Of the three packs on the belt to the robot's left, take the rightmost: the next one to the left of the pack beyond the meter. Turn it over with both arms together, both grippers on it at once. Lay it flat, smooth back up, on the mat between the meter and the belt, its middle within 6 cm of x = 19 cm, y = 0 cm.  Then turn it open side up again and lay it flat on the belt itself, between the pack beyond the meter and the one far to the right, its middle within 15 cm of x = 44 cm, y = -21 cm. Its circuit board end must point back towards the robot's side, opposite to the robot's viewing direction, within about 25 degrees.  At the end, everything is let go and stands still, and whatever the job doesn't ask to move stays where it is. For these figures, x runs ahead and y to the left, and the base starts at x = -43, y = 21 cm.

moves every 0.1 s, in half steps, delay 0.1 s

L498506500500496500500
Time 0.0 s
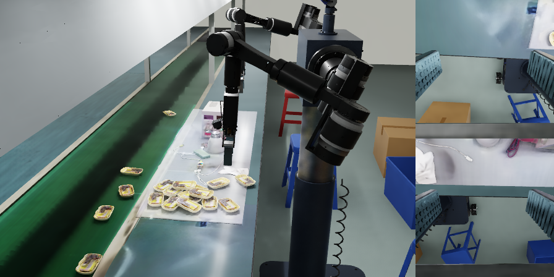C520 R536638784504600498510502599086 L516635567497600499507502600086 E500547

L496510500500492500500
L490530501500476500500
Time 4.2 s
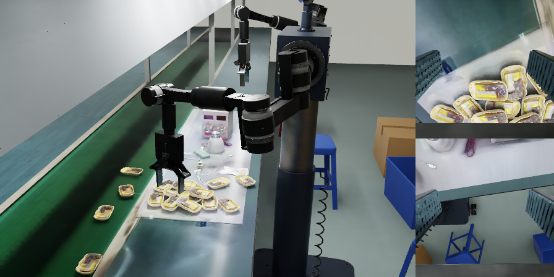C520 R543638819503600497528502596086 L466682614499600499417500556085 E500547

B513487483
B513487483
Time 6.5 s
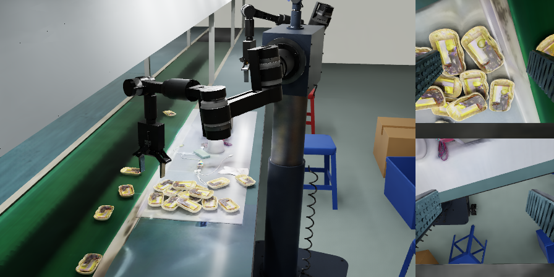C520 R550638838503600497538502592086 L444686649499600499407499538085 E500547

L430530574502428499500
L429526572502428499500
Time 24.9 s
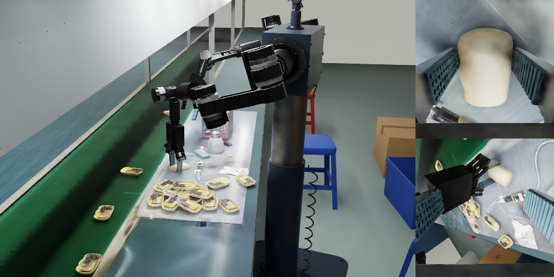C520 R474662766478568431547570554083 L462712729500600500444500583057 E500547

R500500500497502499500 L500488500500500500495
R497500499492508495500 L500466500500500500506
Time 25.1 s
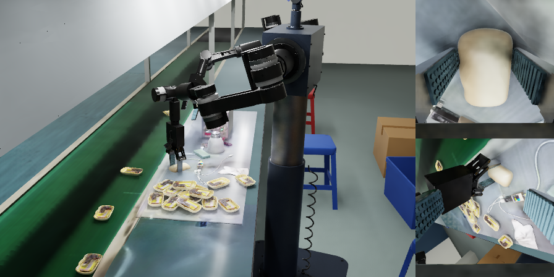C520 R473661766477567430549570552083 L462711729500600500444500583057 E500547

R497500499488514492500 L500444500
R496498495482522488500 L496438506510498498500
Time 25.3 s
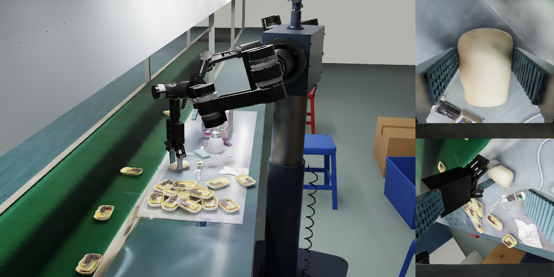C520 R473661766476566428552571547083 L462706729500600500444500583058 E500547

R496498495479528485500 L496442512518498495500
R496500495476528483500 L491452516532496488500
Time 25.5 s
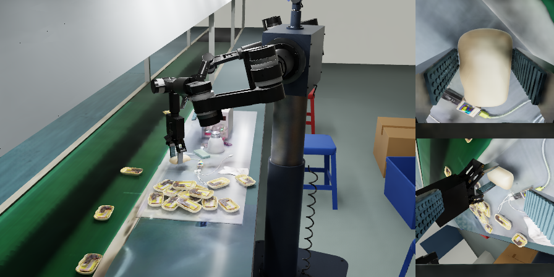C520 R473661765472561426561571536083 L462700730502600506443496582058 E500547

R497500497476528483500 L490458525545496483500
R496498495476530483500 L485460521554492479500
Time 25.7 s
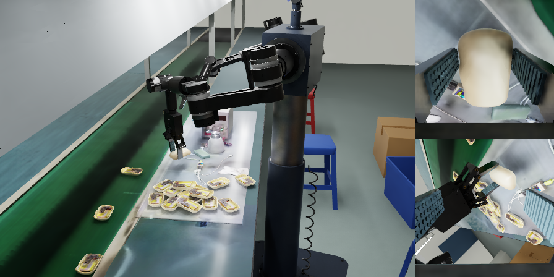C520 R472661764468557424568569523083 L461695733508597523442486580058 E500547

R494498496477530485500 L489458526560490477500
R494498496476528483500 L487458522562490476500
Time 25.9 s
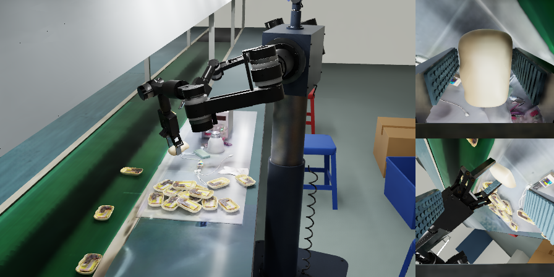C520 R471660763461551423575566506083 L460689738516585549438470572058 E500547

R495500498476528483500 L490458525562490476500
R493502492476528483500 L488460524561488474500
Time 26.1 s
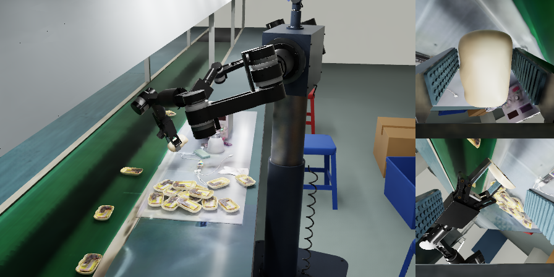C520 R471660763458548423578562496083 L459686740520574564434462565058 E500547

R491502488478528483500 L489458526560490472500
R490506485482524488500 L490458525560490472500
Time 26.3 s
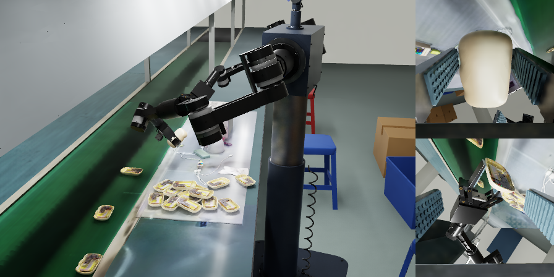C520 R470660761453544424581556482083 L459681743525556579430454554057 E500547

R486510482486518491500 L490460525558490473500
R486510482491510493500 L493468522547494477500
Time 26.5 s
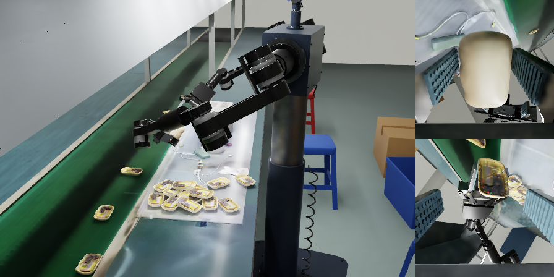C520 R468661759448542425581552473083 L457676746526531592423450539057 E500547

R489508483497504497500 L496472519538496483500
R494506490 L501482513524498491500
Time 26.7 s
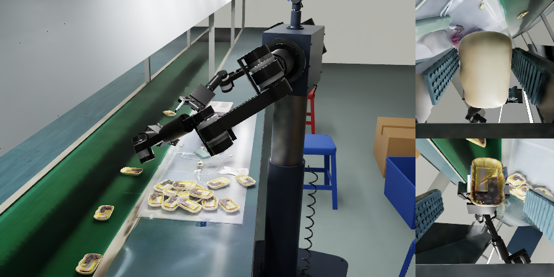C520 R467662757448541425581551472083 L456674747526518595420450532057 E500547

R498504494 L503494507510498494500
hold
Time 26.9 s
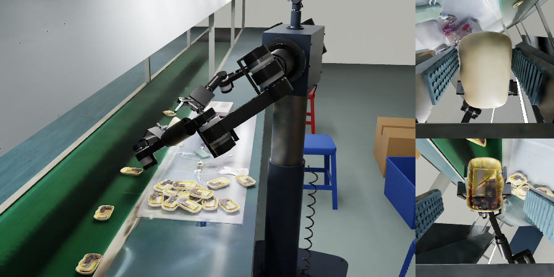C520 R467662757448541425581551472083 L457673748526515595419450530057 E500547

hold
hold
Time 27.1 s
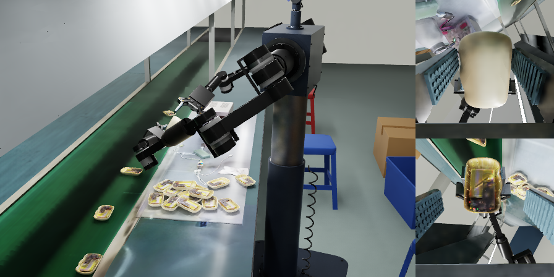C520 R467662757448541425581551472083 L456673748526515596419450530057 E500547

hold
R497500499499502498500
R498498494
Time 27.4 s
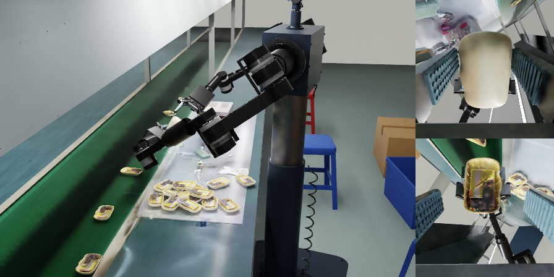C520 R466662757448541425581550471083 L457673748526515596419450530057 E500547

R493500481499500496495
R487502471496502495495
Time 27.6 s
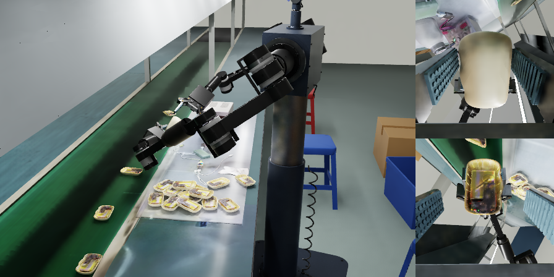C520 R466662755448542425582549470082 L457673748526515596419450530057 E500547

R482510464
R477518462
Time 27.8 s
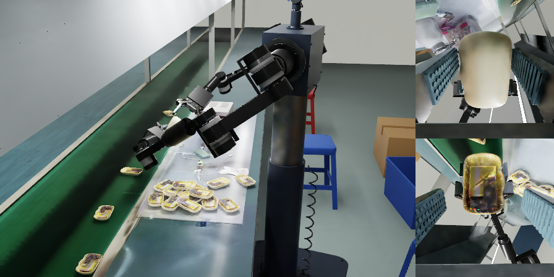C520 R464663752448541425582548469077 L457673748526515596419450530057 E500547

R478516466
R482514470
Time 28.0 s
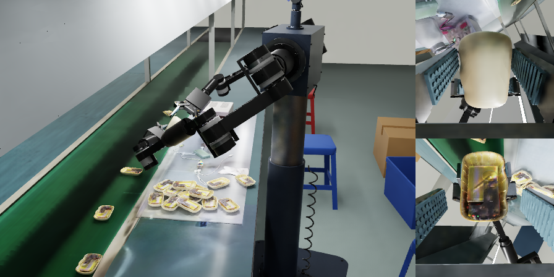C520 R462664748448541425582548469077 L457673748526515596419450530057 E500547

R489510483500500500495
R496504491500500500495
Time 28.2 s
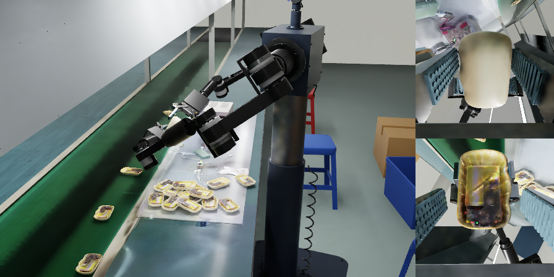C520 R460666746448541425582548469074 L457673748526515596419450530057 E500547

R499502496500500500495
R499500498499500498491
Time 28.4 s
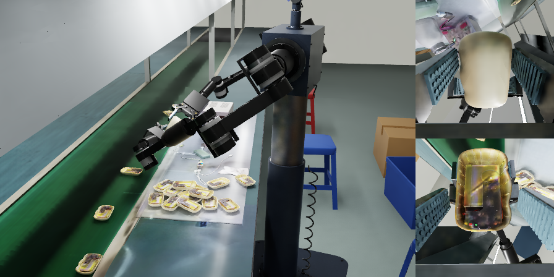C520 R460666746448541425582548469071 L457673748526515596419450530057 E500547

R500500500499500498491
R500500500500500500491
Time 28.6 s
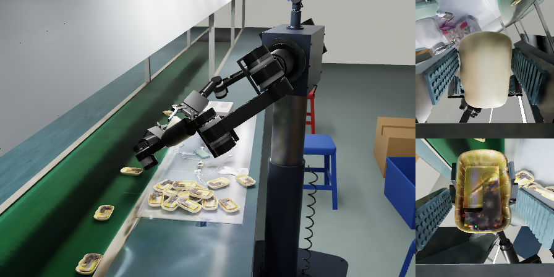C520 R460666746448541425582548469061 L457673748526515596419450530057 E500547

R500500500500500500491
R500500500500500500491
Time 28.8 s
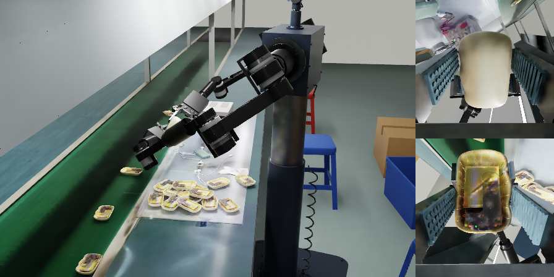C520 R460666746448541425582548469059 L457673748526515596419450530057 E500547

R500500500500500500491
R500500500500500500495
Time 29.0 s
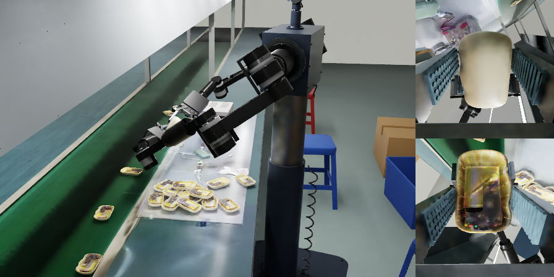C520 R460666746448541425582548469059 L457673748526515596419450530057 E500547

R500500500500500500495 L499500498500500500527
R500500500500500500495 L499500498500500500527
